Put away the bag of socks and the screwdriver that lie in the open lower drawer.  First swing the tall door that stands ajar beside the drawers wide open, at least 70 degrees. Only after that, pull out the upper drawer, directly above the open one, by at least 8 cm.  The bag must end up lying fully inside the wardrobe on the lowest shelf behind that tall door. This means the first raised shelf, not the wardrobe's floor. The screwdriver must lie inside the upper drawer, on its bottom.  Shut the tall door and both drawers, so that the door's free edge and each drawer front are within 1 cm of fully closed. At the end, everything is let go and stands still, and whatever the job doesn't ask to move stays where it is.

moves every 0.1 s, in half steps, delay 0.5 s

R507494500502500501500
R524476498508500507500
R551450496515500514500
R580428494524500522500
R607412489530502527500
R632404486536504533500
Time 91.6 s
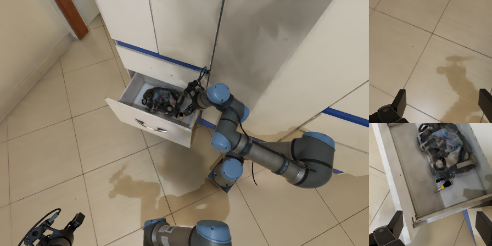C565 R509712372467589532566497575088 L385709235462587531566501576088

R652404479538506537500
R670412476540508538500
R681424471539510540500
R686438469539512540500
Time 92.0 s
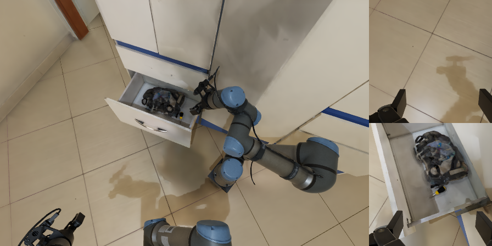C565 R521700371458580543567495574088 L385709235462587531566501576088

R681456466537512539500
R670474469534514537500
R653488470529514534500
R628498477523512528500
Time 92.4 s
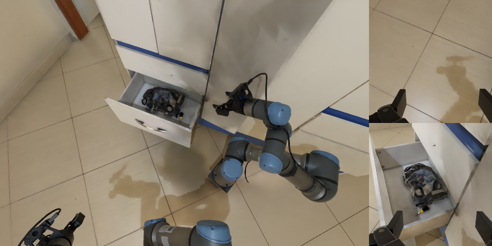C565 R551684367444555562572494569088 L385709235462587531566501576088

R597502481518508520500
R558504488511506513500
R525502494506502506500
R505502499
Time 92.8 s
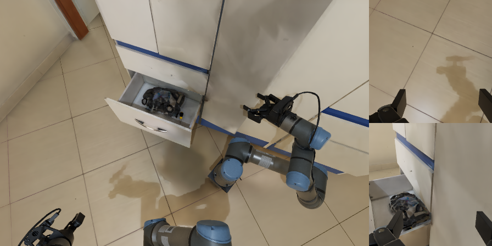C565 R582678361441526576578497562088 L385709235462587531566501576088

hold
hold
hold
hold
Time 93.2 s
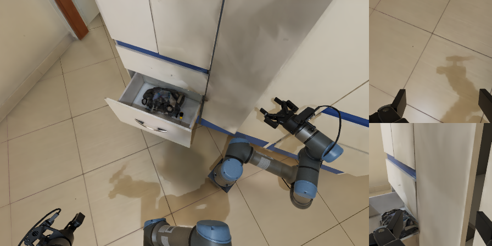C565 R595679358442514580581500559088 L385709235462587531566501576088

R498500511
R496500523500498500500
R492500533500496500500
R492500533
R493498531499496502500
R493498531499496502500
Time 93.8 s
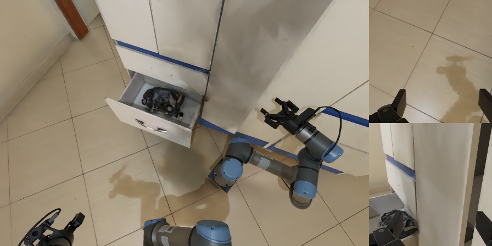C565 R595679358442514580581500559088 L385709235462587531566501576088

R496498523
R494498522
R491498523500498500500
R487498530
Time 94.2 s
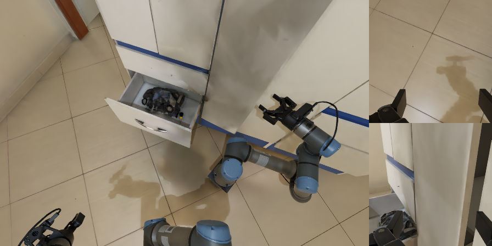C565 R593679364440514579580500560088 L385709235462587531566501576088

R489500522
R489500519
R484500519
R475500511
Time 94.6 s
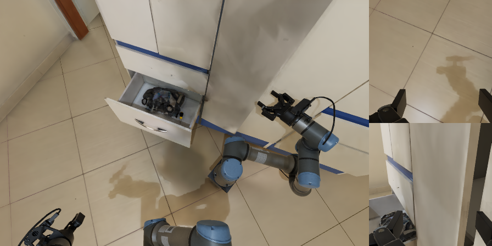C565 R592679369439514578579500562088 L385709235462587531566501576088

R471498499
R479500492
R480500486
R482500480
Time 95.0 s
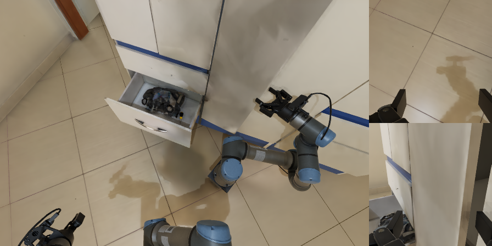C565 R590679373438514577578500562088 L385709235462587531566501576088

R477498472
R477500472
R485500482
R484498484
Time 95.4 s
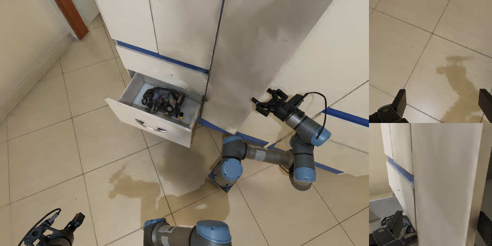C565 R586679372438514577578500562088 L385709235462587531566501576088

R480496483
R474496477
R474496477
R476496478
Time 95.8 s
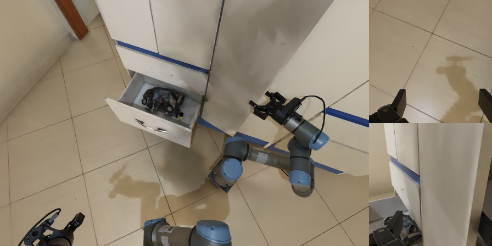C565 R583679368438514577578500562088 L385709235462587531566501576088

R474496477
R480498483
R481490484
R483484485498498499500
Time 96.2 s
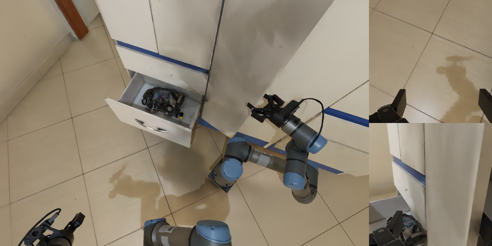C565 R579678364438514577578500562088 L385709235462587531566501576088

R480478483
R480476483
R480478483
R481478481498498499500
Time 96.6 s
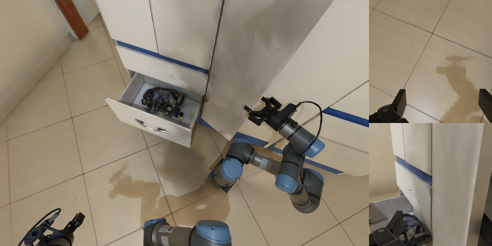C565 R576677361438514577578500562088 L385709235462587531566501576088

R481478481
R485482486
R485484486498496496500
R484482484495492492500
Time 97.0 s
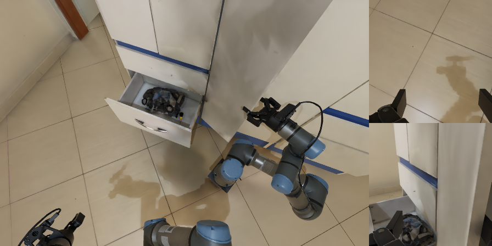C565 R572673358438515577578500563088 L385709235462587531566501576088

R482480480492490490500
R480482479491490492500
R480482479491490492500
R484486484492492493500
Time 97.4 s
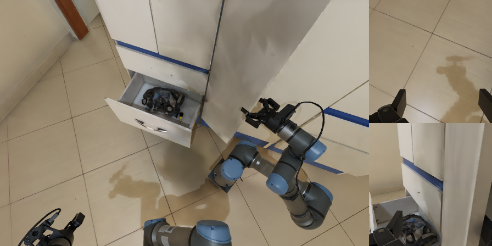C565 R569670355437516576577500564088 L385709235462587531566501576088

R484486484493492491500
R484486484491492492500
R480482479488488488500
R480482479488488488500
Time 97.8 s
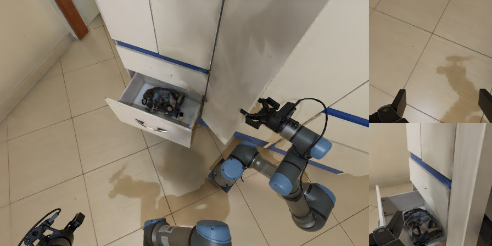C565 R566667351433523571573500569088 L385709235462587531566501576088

R484486481492490490500
R492492490495496497500
hold
hold
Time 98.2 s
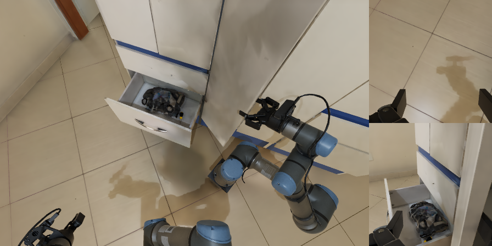C565 R563665348431531566569500572088 L385709235462587531566501576088

hold
hold
R487498502498494496500
R456498504491482488500
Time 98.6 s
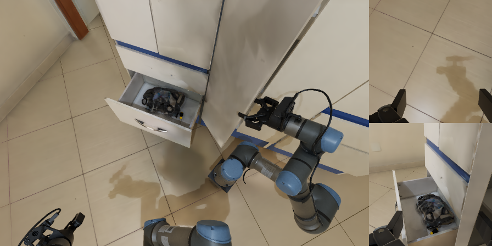C565 R561663346430536561566500575088 L385709235462587531566501576088

R412496503485464475500
R371498493479446462500
R348498477477436453500
R500500500500500500500
R500500500500500500500
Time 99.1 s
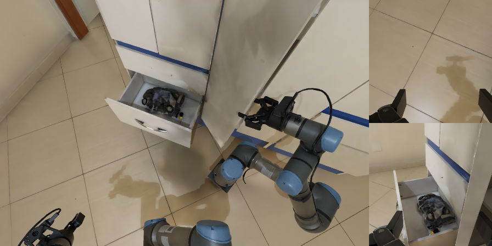C565 R559663346428538558563500578088 L385709235462587531566501576088

R604512506513540529500
R496492495
hold
hold
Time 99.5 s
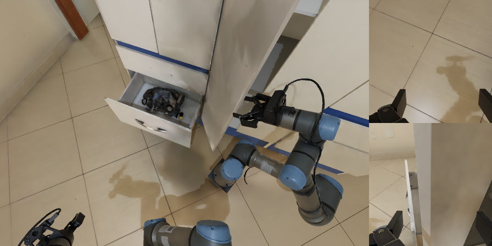C565 R541661344426557535541498591088 L385709235462587531566501576088

hold
hold
hold
hold
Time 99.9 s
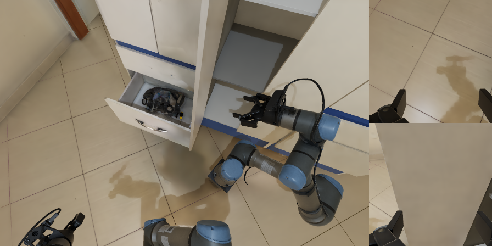C565 R554662345427545551557499582088 L385709235462587531566501576088

hold
hold
R491496495496496500500
R470488484487488499500
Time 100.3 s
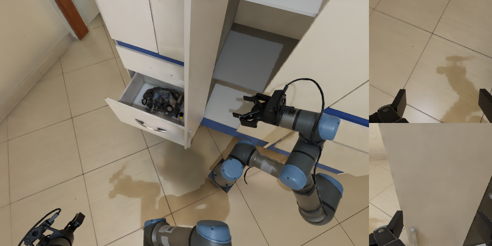C565 R554663345427545551557499582088 L385709235462587531566501576088

R439476466470476496500
R409466446455468494500
R391456421440460487500
R385450396431456479500
R391444371426454467500
R401442354426456456500
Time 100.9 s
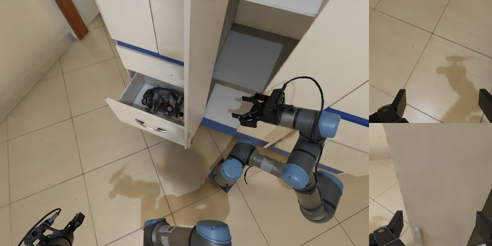C565 R550661343424549543551505586088 L385709235462587531566501576088

R418440341430458446500
R438442335438464440500
R460444341449470437500
R478450354461474437500
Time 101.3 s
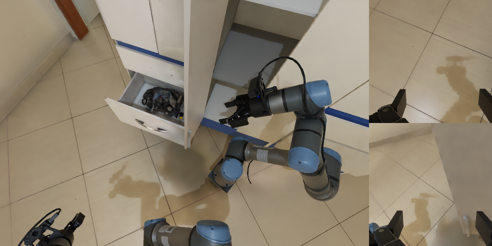C565 R530653325426567498531537588088 L385709235462587531566501576088

R490458377471478443500
R497468405480484455500
R499480439489490472500
R500490472496496488500
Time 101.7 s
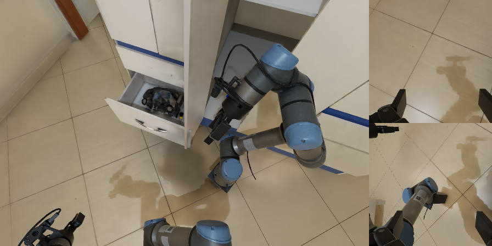C565 R519642297458578454529560575088 L385709235462587531566501576088

R500498493
hold
hold
hold
